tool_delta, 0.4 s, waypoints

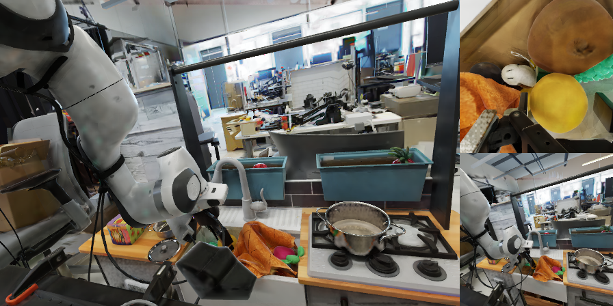R -105 466 580, 21 97 13, -51 0 86, 72. Camera 435, -6 29 95, 98 18 0

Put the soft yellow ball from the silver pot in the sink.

R498498447500500500499
